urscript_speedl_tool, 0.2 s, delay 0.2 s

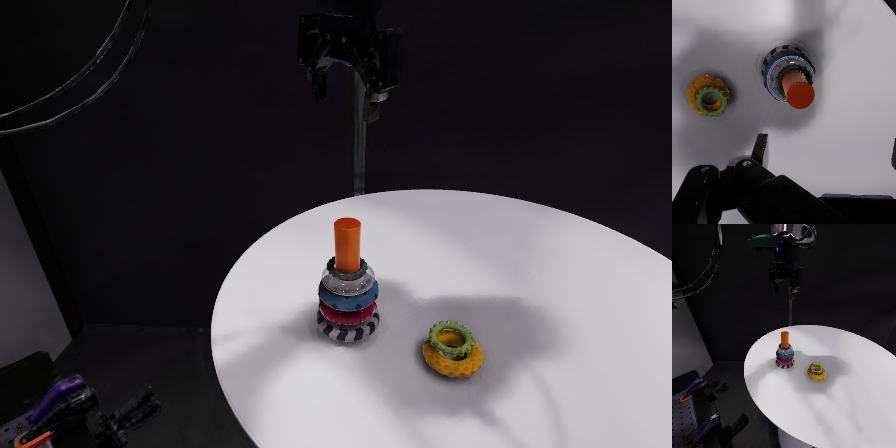R 6 131 538, -6 99 9, -69 -10 71, 89. Camera 489, -1 48 88, 100 2 0

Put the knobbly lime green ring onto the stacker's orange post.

speedl(in_tool([-0.052, -0.127, 0.055, 0.02, -0.01, -0.02]), a=5)
rq_move(0)
